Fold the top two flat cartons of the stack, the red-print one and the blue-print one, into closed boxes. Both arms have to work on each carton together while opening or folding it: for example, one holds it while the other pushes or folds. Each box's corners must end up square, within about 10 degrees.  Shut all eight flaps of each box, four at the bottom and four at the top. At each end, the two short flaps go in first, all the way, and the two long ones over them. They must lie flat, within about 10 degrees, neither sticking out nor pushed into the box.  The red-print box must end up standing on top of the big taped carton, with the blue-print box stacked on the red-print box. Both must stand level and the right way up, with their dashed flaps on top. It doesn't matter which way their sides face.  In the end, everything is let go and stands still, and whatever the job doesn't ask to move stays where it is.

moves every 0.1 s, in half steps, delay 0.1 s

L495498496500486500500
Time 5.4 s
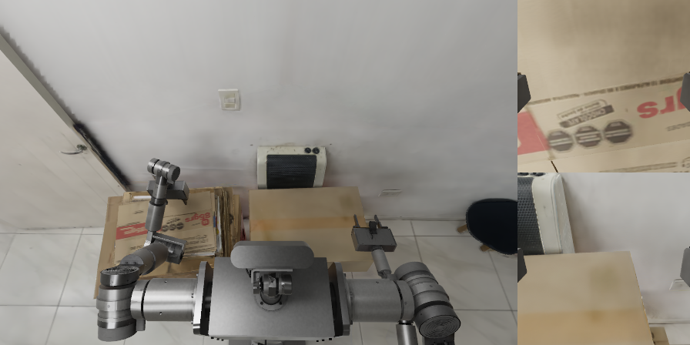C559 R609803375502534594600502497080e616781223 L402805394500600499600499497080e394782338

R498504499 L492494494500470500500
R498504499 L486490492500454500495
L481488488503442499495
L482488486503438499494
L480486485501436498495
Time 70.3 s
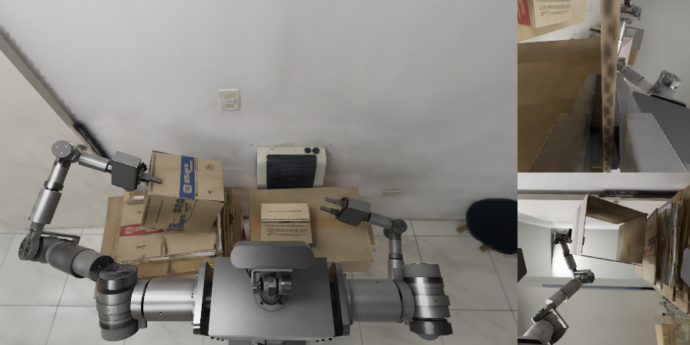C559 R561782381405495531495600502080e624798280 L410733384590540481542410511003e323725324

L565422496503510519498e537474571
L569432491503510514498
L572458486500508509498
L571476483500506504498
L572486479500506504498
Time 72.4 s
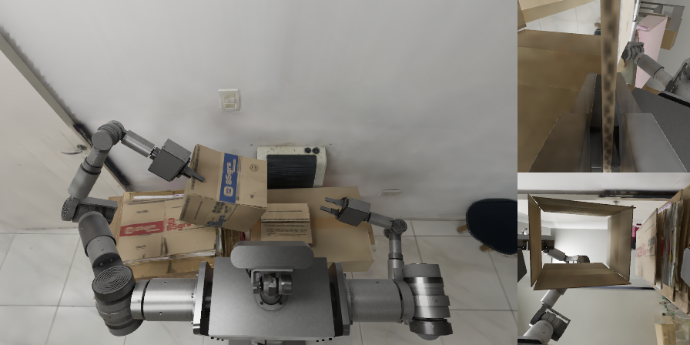C559 R560782381405495530495600502075e622799282 L449718374579555473557418499003e344725351

R416486492501476513480
R395480491500472515482
R384476491502470516476
R380478489502468516480
R378478490501466518475
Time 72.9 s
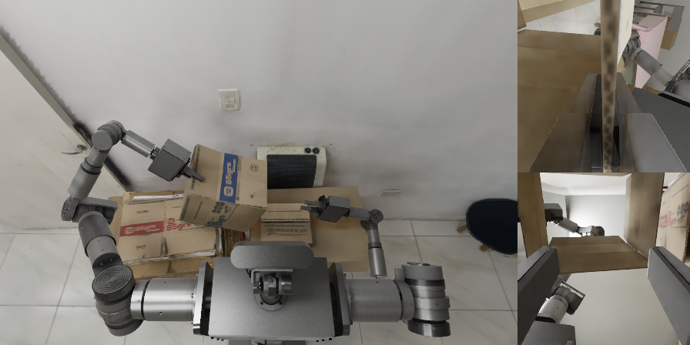C559 R533778378402482505482598499041e609799295 L449718374579555473557418499003e344725351

R378476490501466518480
R378472490502470516480
R378470490502472516485
R372464492500480511489
R368456493499488506492
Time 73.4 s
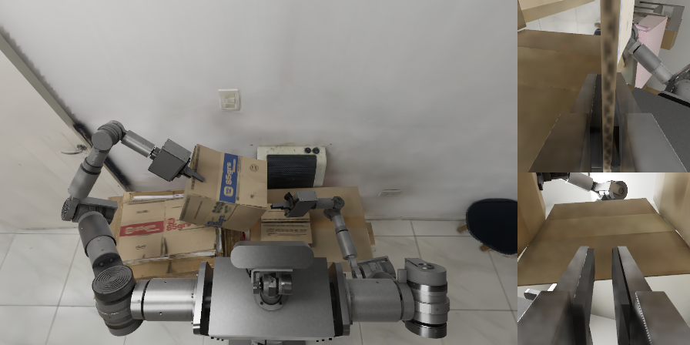C559 R501772375407469479470595493000e588794312 L449718374579555473557418499003e344725351

R367450490500494504500
R366448492
R364446491
R367448490
R368448488
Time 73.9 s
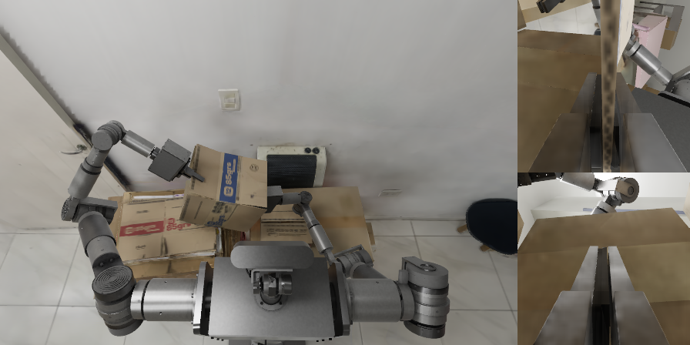C559 R466760374408468478469595492000e568786318 L449718374579555473557418499003e344725351

R368446488
R380450485e439452524
R391454481e468462538
R416468468
R441482450505496498500
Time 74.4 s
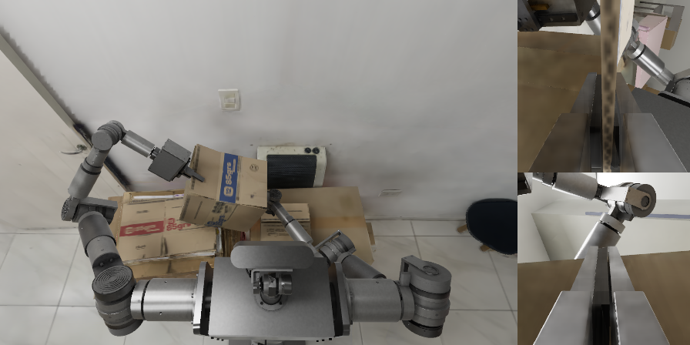C559 R437749370408467478468594491000e555778323 L449718374579555473557418499002e344725351

R471492457
R488500458
R509504493
R523510523e523500523
R552522547e541502535
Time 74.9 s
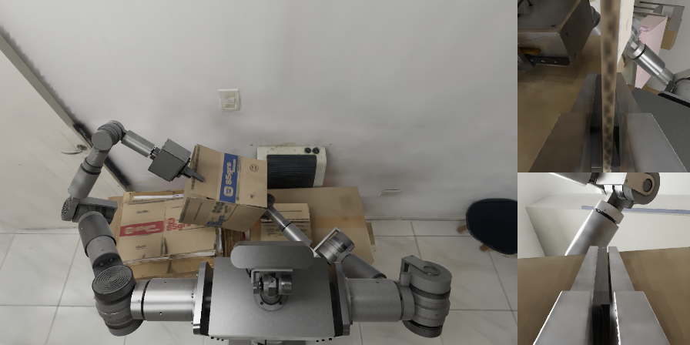C559 R435748365409466476467594492000e559779324 L449718374579555473557418499002e344725351

R574532554
R601540553
R620546546
R619546548499512493500
R615546552499520488500
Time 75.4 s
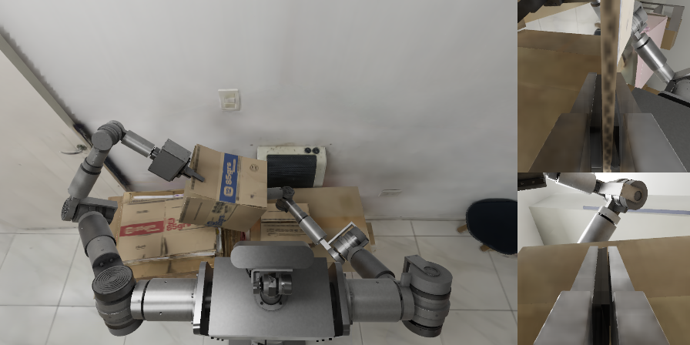C559 R460757378408469478469595493000e576784327 L449718374579555473557418499002e344725351

R602540557499536482500
R586534568499552473500
R581530564500552474500
R576526566503552473500
R555524563500538480500
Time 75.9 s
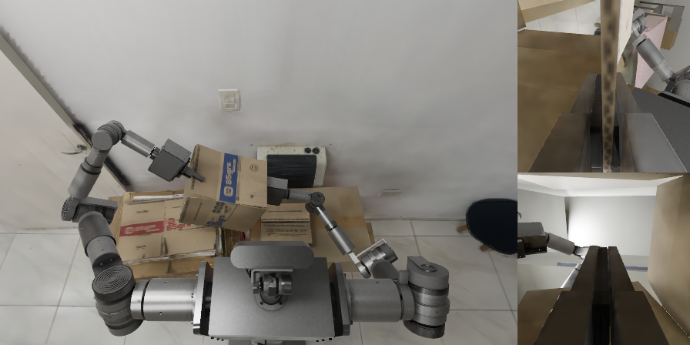C559 R483765396403490521490599501000e598793319 L449718374579555473557418499002e344725351

R541518557501524487500e520500498
R525514548501512494500
R516506538
R534516517
R557518499
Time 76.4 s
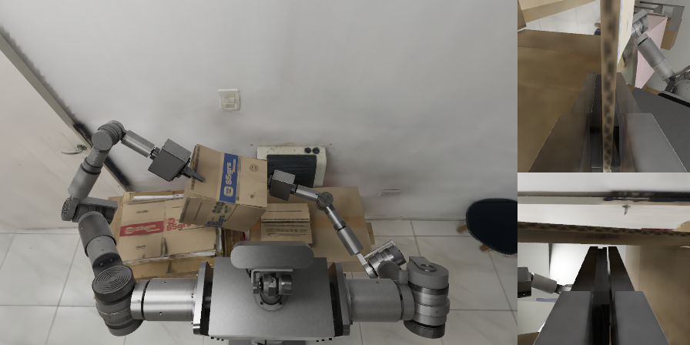C559 R491768407405495531495600503000e606794317 L449718374579555473557418499002e344725351

R565524491
R563526490
R535516496
R511508500
hold
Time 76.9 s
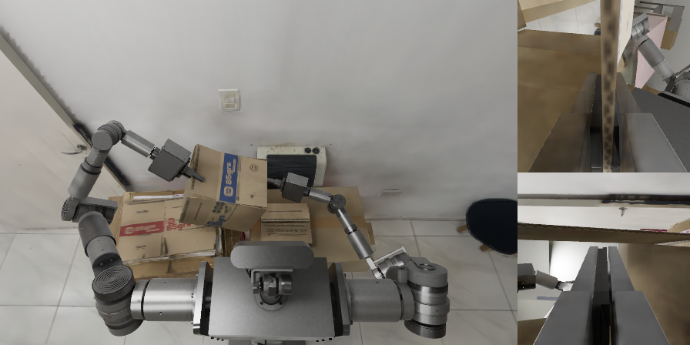C559 R502773405405495532496600502000e613795313 L449718374579555473557418499002e344725351

hold
R506476485
R514452473
R523424458
R530406446
R535398441
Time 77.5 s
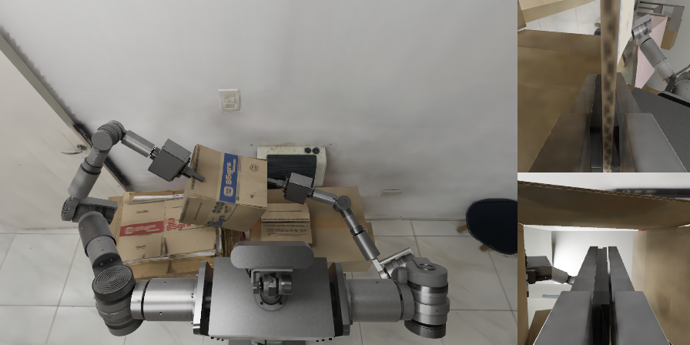C559 R506758396405495531495600500000e619793313 L449718374579555473557418499002e344725351

R534394443
R510402452e522482525
R485410459e493486536
R455444478
R432474492
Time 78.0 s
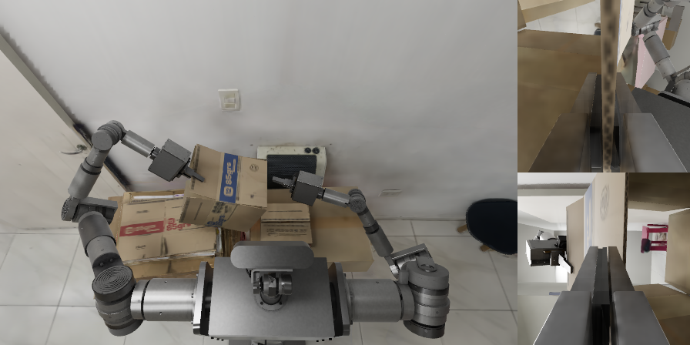C559 R506735385406495532495600502000e625790318 L449718374579555473557418499002e344725351

R435518498
R450550504
R449566506
R443568506
R436556501
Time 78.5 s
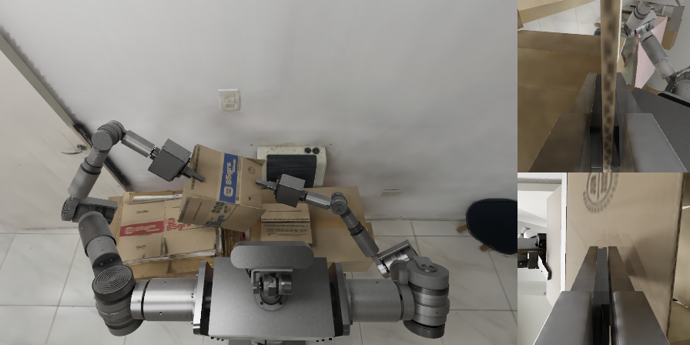C559 R491746387405495532495600504000e614792318 L449718374579555473557418499002e344725351

R431544498e437514484
R436526496e439510489
R445514496
R464508497
R479504497
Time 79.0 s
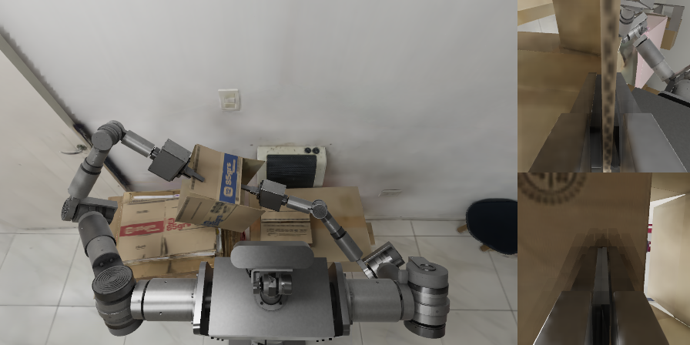C559 R476754387405495532495600502000e604795314 L449718374579555473557418499003e344725351

R503524497
R522546494
R543580492
R556606492
R560618491
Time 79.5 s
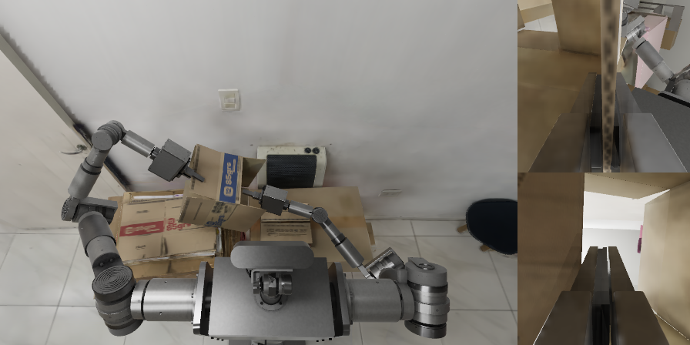C559 R483767385405494531495600504000e605798306 L449718374579555473557418499002e344725351

R561620490
R539622491e484516427
R516622494e460512441
R480608496
R450592494
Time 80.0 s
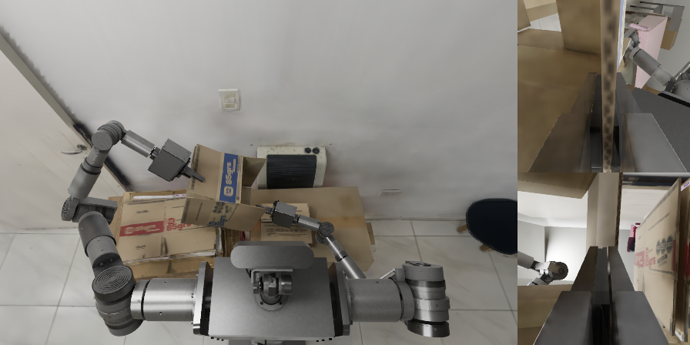C559 R490799384405496532496600503000e603801291 L449718374579555473557418499002e344725351

R432540492
R422494488
R453452493
R482430501
R500422511
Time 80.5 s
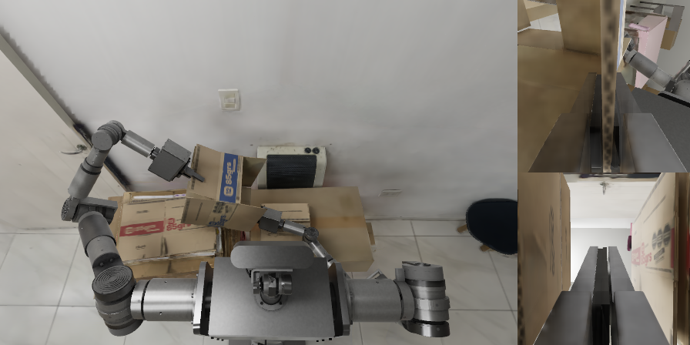C559 R477797382405495532495600501000e593801292 L449718374579555473557418499002e344725351

R508416517
R494420515e503494532
R479424513e487492534
R469436511
R465448506
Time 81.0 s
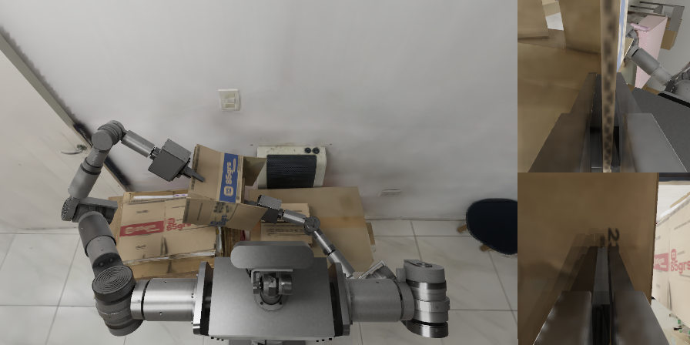C559 R474777386405495532495600501000e595800299 L449718374579555473557418499003e344725351

R471466502
R480478502
R489492500
hold
hold
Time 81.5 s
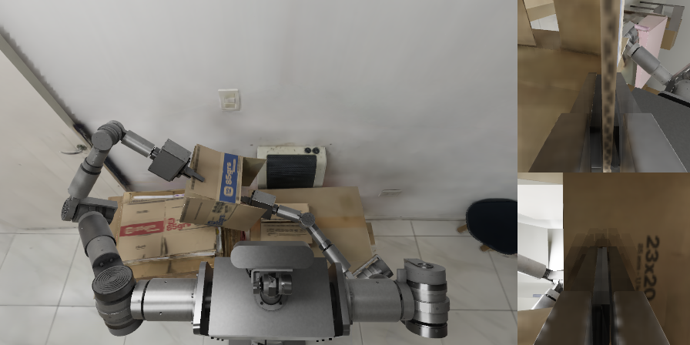C559 R469772386405495532495600502000e594799303 L449718374579555473557418499003e344725351

hold
R525498487
R548498475
R580500463
R602502451
R610506443
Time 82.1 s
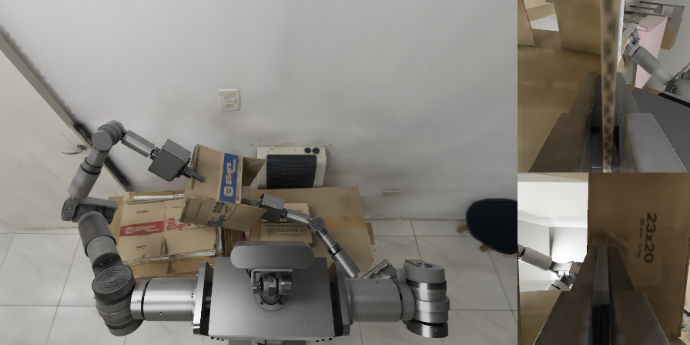C559 R484771378405494531495600503000e604800295 L449718374579555473557418499002e344725351

R608504438
R581504420e565498406
R551504404e547494396
R507496405
R476492411
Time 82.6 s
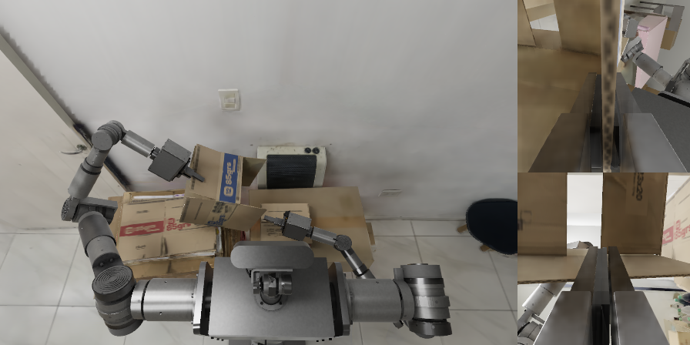C559 R500770357405495532496600503000e618801277 L449718374579555473557418499002e344725351

R445480450
R427474488
R446476529
R472488560
R479496578e458504562
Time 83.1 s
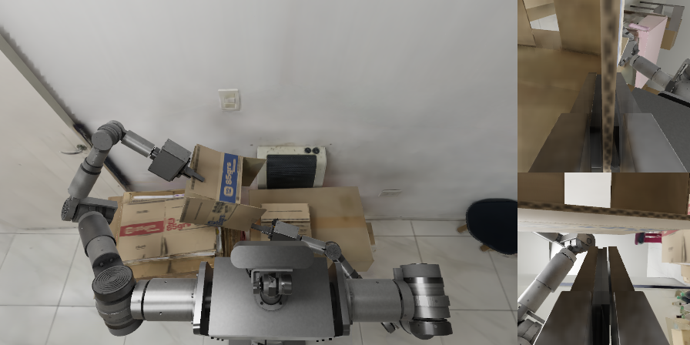C559 R488767356405495532496600502000e609802278 L449718374579555473557418499003e344725351

R478496584e456500566
R469492580
R461488575
R458482562
R460482552
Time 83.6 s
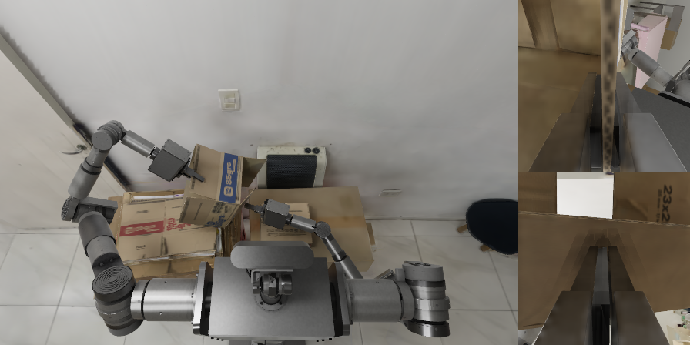C559 R480765376405495532495600502000e599801293 L449718374579555473557418499003e344725351

R468484534
R475488522
R500496520
R523504523
R560518537
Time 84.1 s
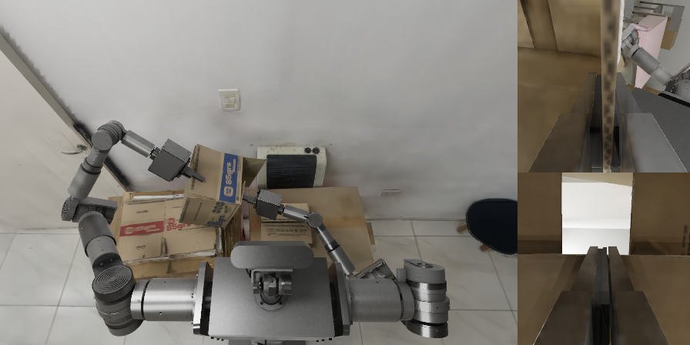C559 R476764383405495531495600502000e596799301 L449718374579555473557418499003e344725351

R589526552
R600532566
R600534570e538494517
R578526586e514486539
R552514601
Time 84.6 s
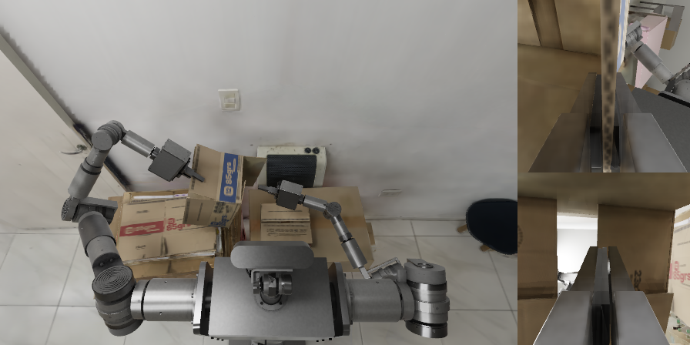C559 R499772400405495531496600502000e603797308 L449718374579555473557418499002e344725351

R510498598
R479486593
R450472546
R433466503
R450480459
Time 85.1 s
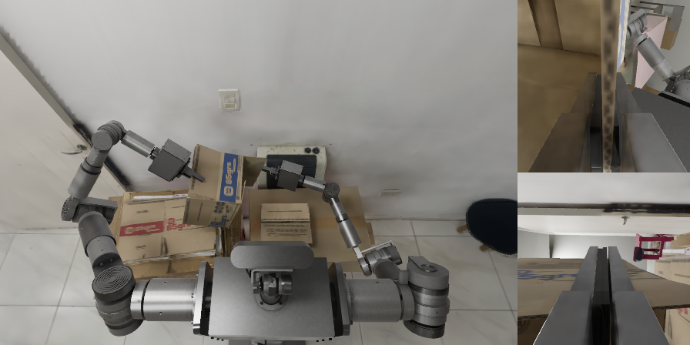C559 R494768416405495532496600502000e599793319 L449718374579555473557418499002e344725351

R471492431
R475498422
R474500419e490524437
R461494429e479518449
R449488441
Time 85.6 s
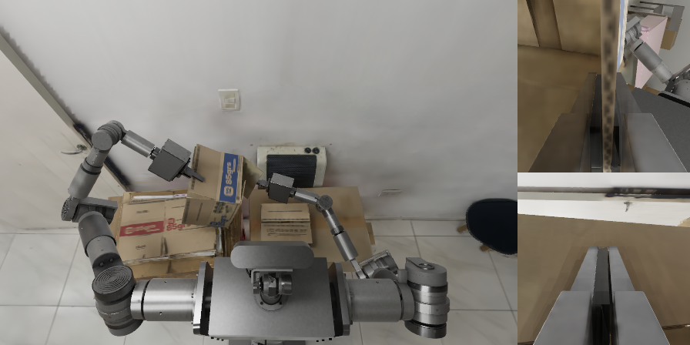C559 R485766398405495532496600502000e595796310 L449718374579555473557418499002e344725351

R447486457
R452486470
R464488482
R476490490
R486494496
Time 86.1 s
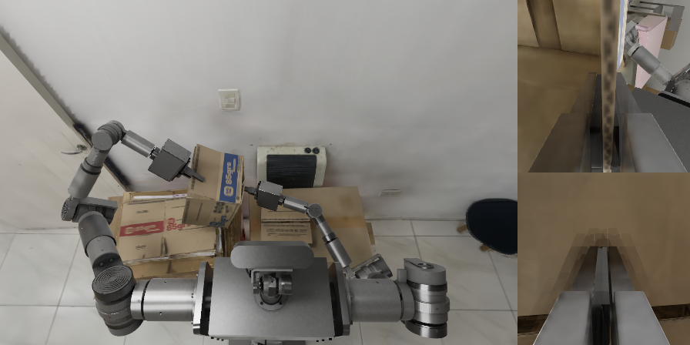C559 R475763391405495532495600502000e590797306 L449718374579555473557418499002e344725351

R496498498
hold
hold
hold
R530504500
R559508500
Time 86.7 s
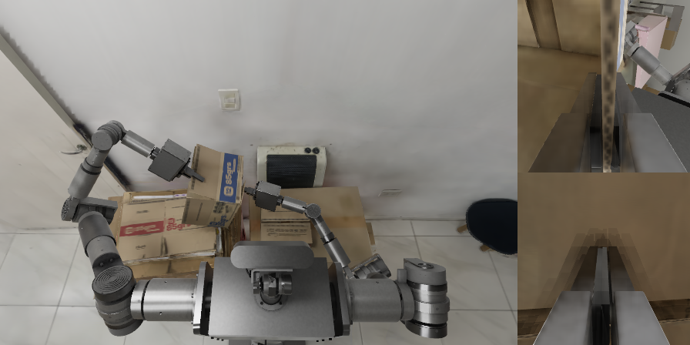C559 R475762390405494531495600502000e592798305 L449718374579555473557418499002e344725352

R598516501 L508504501
R624520502 L516508503
R641524503500502496514 L543524506501500503498
R645526502499500493506 L567540505e554536532
R647524508498498480504 L585550505500500504498e571548538
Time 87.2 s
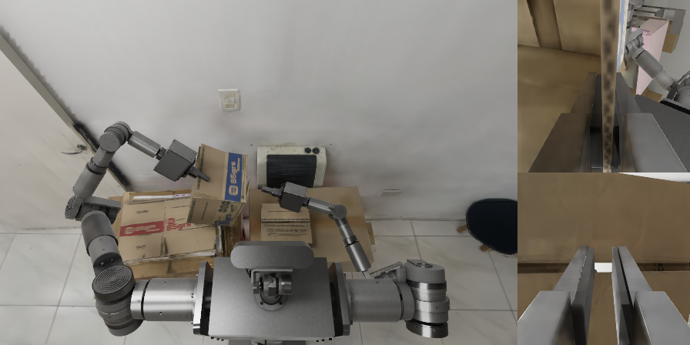C559 R506766390405496530496600502007e612797303 L457723376578557475559419499003e350727355

R648518510497496468506e618468525 L601554505
R649508515497494457518e620450550 L600554500500502504498
R650506517496494450515 L598558499499502506498
R650500522498492449519 L599554493501502513498e592522538
R652498521497492446515 L600556485500502520498e604512541
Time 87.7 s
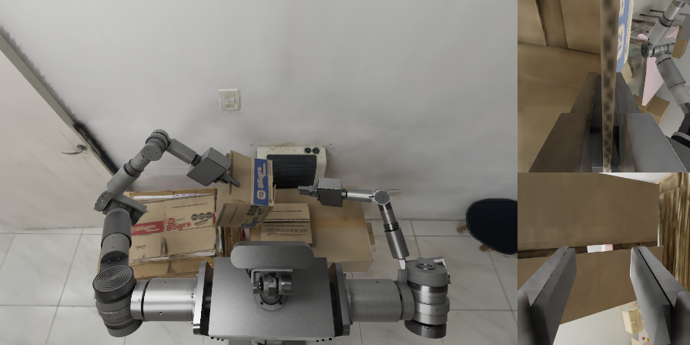C559 R544770391409534522535594497039e641785312 L482738378574563477565424500003e369734364

R652496523496494448520 L603552479500504524498
R650496522496492448516 L600550476501502529498
R644496519496492450518 L591550476501502527498
R636494518497492453514 L582550477501504522498e626520511
R606492518498494464511e512450542 L563552482499502517498e612548494
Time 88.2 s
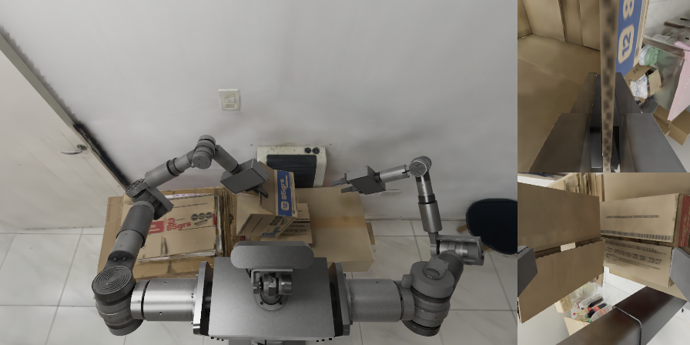C559 R582772394434574511574567497073e658765327 L505754375556580477582442498002e394734372

R579492513499496473508e499468532 L554548476496502509498
R536492507499498487500 L536540483499502506498
R507494503 L522532490e539530486
L511516496e527526488
L508504492
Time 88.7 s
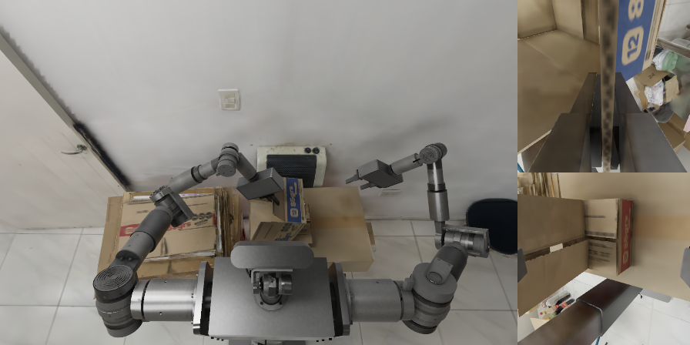C559 R593771396443582509582557498080e660758333 L514763371552582476585447499003e409741370

hold
hold
hold
R461488489500500500477 L500492500
R421476481500500500477 L500482500
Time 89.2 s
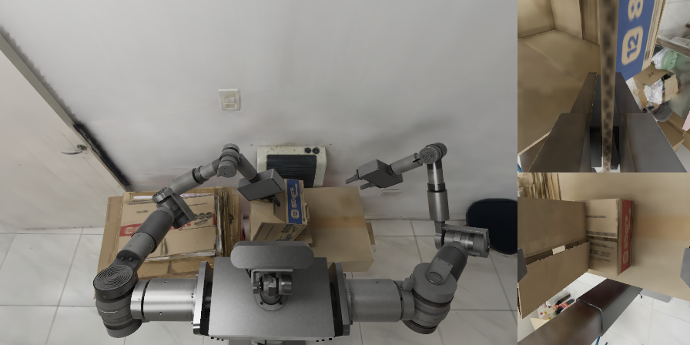C559 R590770395444582510582557496065e657759335 L514763371552582476584446499003e410742370

R404476475502498501471 L499482502499500497498
R404480475502496501477e431522538 L497484501500500496498e504510495
R401488472502496501476e420528537 L496490500501500494498e501518492
R392488468501498503481 L499496497499500493498
R390496463499498502481 L496500500500500489498
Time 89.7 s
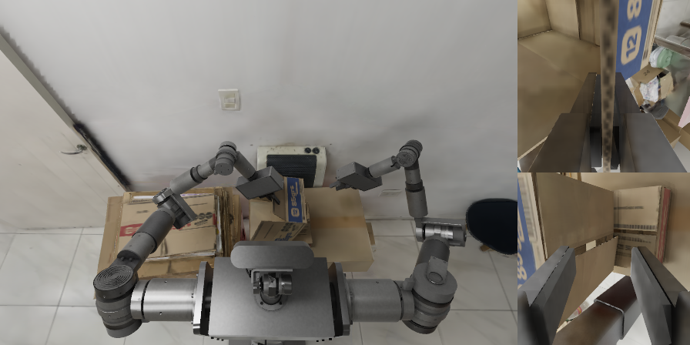C559 R564765389443582510582557497024e642762343 L514759371555580475582443499003e410745369

R386498461502498501485 L493502501500500485498
R400500463502496501487e412524523 L491506500498500484498
R415502469500496500491e412524516 L491508500498500484498
R436512476 L492508499499500487498
R456520485 L494508499499500488498
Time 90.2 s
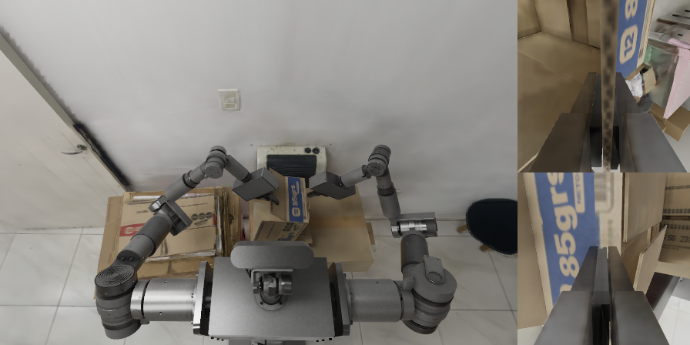C559 R541766381443582509582557498000e625767348 L512759371566571475573432498003e404753365

R475524491 L496508500499500488498
R486526492e479526482 L496508500500498489498
R498522495e486524481 L500506500500498491498
R502518496 L504506500500500491498
R511520500 L509506500500500491498
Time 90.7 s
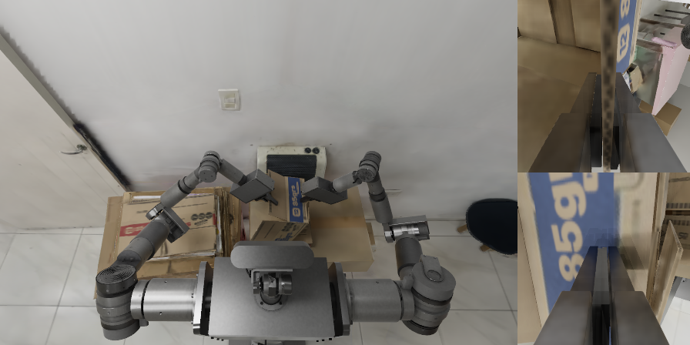C559 R538772379443582509582557498000e622772344 L512761371573564475566425499003e401759361

R515522500 L510506498500500491498
R518524499 L516506498500500491498
R522526499 L520508500499500493498
R525528498 L522508499499500493498
R527530499e515520470 L525508498499500493498
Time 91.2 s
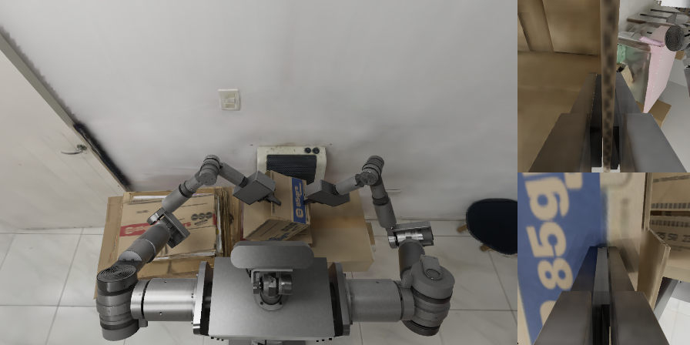C559 R543778379443582509582557498000e626775340 L516762371578558476560420499002e402764358

R524526500e512518473 L523508497
R519522497 L523506497
R518522499 L522504499
R515522500 L520506498
R509512500 L512502499
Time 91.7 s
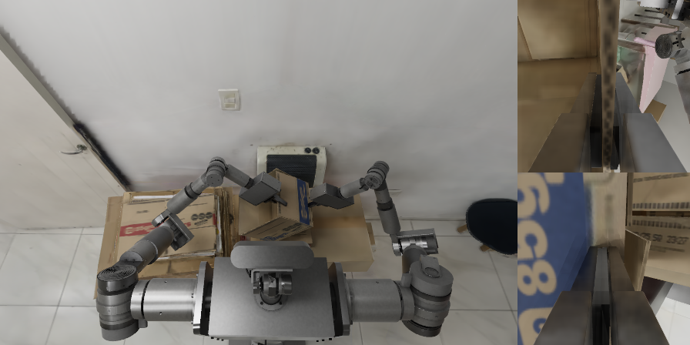C559 R548784379443582509582557498000e629778334 L522764372578557476559419500002e405765357

R505504498 L504500500
hold
hold
hold
hold
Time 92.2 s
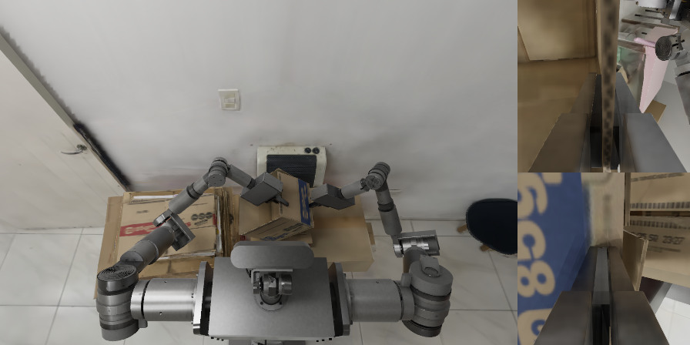C559 R548784379443582509582557498000e630779333 L523765372578557475559419500002e407766356

R506518501 L509512500
R513534499 L520524498
R516542498 L523530497
R514544497 L522532499
R512546497 L522536499
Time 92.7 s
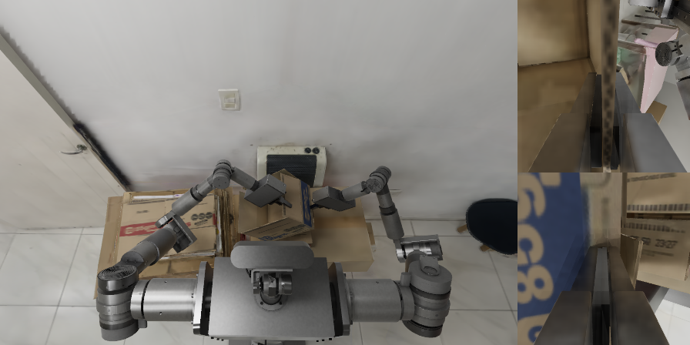C559 R551792380443582509582558498000e633781327 L527770372579557476558419499003e409768355

R514548497 L521538496
R512550497 L521542496
R512554497 L523546497
R511550496 L520544498
R511548496 L517540496
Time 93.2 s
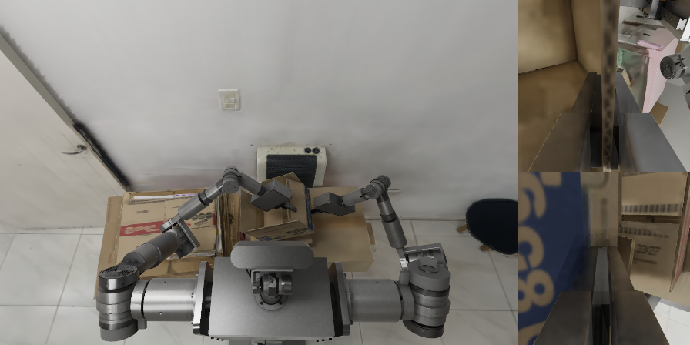C559 R554804380443582509582557498000e636785319 L533781372579557476558419499003e412771352

R508540497 L512536497
R506534496 L510532498
R504530495 L509528500
R503528497 L507526499
R505528498 L507526499
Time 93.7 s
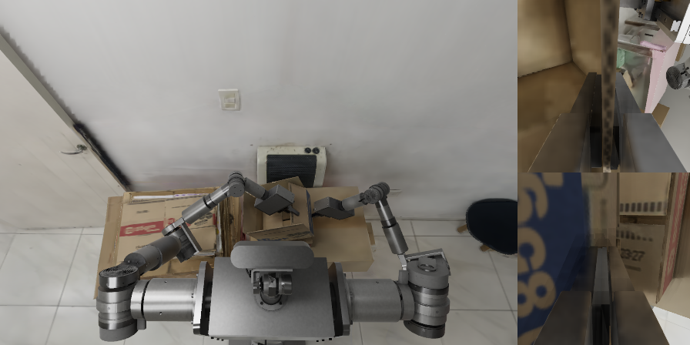C559 R555813380443582509582557498000e638787314 L535789371579557475558419499003e414774349

R508528497 L507526499
R520510500500500500514 L510528498
R528492501500500500507 L512532499
R542464508500500500504 L513534499
R552444512 L514534497
